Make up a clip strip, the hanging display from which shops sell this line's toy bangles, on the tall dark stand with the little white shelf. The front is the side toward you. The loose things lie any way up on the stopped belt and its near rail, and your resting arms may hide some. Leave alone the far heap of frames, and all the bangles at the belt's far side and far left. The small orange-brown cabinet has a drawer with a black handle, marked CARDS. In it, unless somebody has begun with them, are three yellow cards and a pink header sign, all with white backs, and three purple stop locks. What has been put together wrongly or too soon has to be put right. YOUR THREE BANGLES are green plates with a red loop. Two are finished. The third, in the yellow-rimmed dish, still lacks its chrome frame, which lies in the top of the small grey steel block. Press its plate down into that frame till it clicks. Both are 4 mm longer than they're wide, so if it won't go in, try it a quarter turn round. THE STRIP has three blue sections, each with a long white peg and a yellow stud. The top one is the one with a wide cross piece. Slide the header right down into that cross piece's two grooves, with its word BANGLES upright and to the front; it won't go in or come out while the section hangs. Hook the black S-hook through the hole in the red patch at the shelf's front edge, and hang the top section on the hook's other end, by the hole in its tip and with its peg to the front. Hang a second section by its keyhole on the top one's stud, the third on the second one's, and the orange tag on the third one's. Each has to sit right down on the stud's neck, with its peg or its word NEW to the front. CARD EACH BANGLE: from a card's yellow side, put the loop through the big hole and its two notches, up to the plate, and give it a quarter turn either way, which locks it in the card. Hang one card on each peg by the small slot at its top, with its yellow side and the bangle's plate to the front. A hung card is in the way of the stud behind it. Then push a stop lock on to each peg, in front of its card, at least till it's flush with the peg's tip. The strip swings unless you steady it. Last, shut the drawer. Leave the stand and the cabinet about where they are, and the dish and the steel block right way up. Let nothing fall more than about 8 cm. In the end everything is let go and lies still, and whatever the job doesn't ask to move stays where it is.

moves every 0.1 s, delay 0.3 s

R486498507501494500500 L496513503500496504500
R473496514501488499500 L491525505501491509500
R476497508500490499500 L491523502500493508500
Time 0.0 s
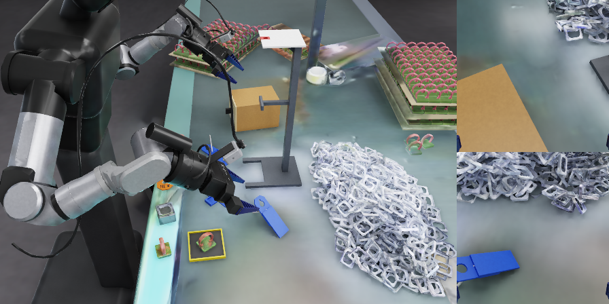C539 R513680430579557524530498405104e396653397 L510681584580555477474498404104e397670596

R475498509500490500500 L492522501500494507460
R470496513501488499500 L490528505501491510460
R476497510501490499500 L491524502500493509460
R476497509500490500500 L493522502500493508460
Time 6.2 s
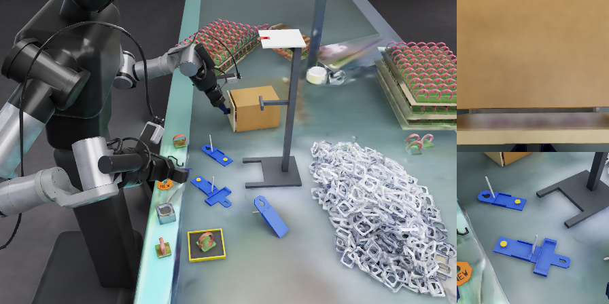C539 R463674453542550576588500452104e370649402 L497727592551586510520500402009e400675587

L488509498
L490509498
L491509498
L492509498
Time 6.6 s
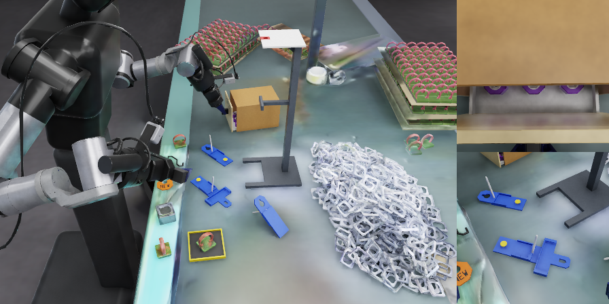C539 R463674453542550576588500452104e370649402 L495727591551586510520500402009e398675588

L492509498
L492509498
L492509498
L492509498
L492509498
L492509498
L492509498
L492509498
L492509498
L492509498
L483508497
L474508495
L470508494
L470507494
L470507495
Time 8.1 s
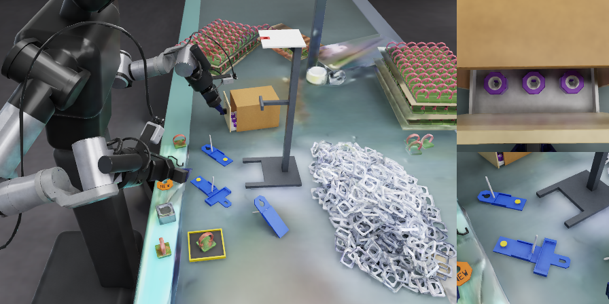C539 R463674453542550576588500452104e370649402 L492727591551586510520500402009e394675587

L471506495
L471506495
L471506495
L472505495e476493503
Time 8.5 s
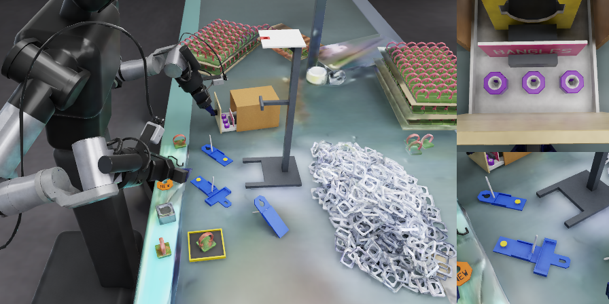C539 R463674453542550576588500452104e370649402 L482727589550586510520500402009e385674587

L472505495e476491503
L474504496
L478504497
L482504497
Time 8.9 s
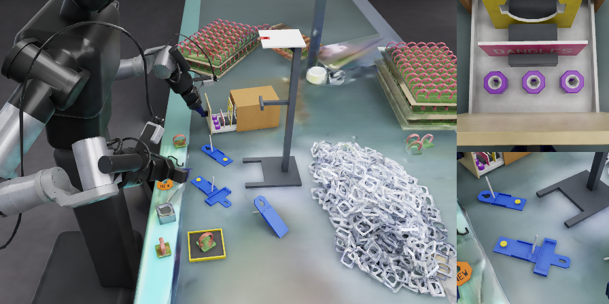C539 R463674453542550576588500452104e370649402 L473727587550586510520500402009e376672586

L484504498
L487504498
L489504499
L489503499
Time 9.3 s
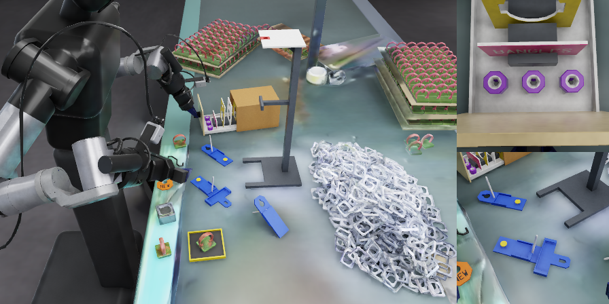C539 R463674453542550576588500452104e370649402 L466727585549586510520500402009e370670586

L492503499e495496504
L493503500e496496505
L492503500
L490503499
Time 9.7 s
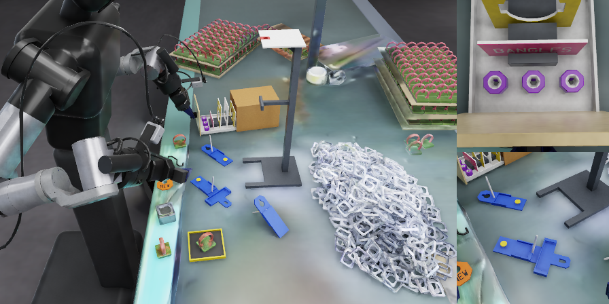C539 R463674453542550576588500452104e370649402 L464727585549587510520500402009e367669585

L492503499
L495503500
L496503500
L496503500
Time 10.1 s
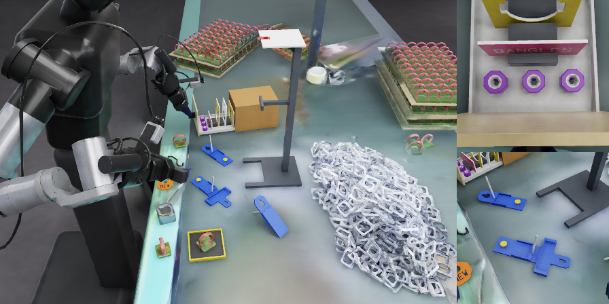C539 R463674453542550576588500452104e370649402 L462727585549587510520500402009e366668586

L496503500
L496503500
L496503500
L497503500
L497503500
L497503500
L497503500
L497503500
L497503500
L497503500
L499501500
L501500501
L503499501
L505498502
L504498502501500500514
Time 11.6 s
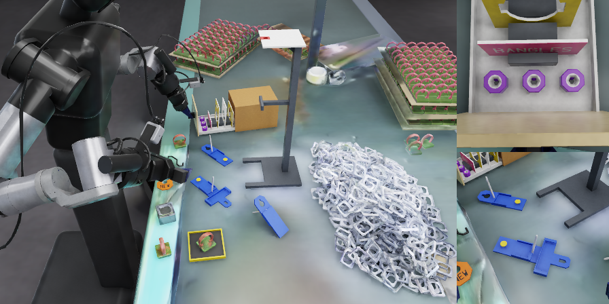C539 R463674453542550576588500452104e370649402 L462727585548587510520500402009e366668586

L503498501501500499512
L503498500500500499509
L502499499
L502499500
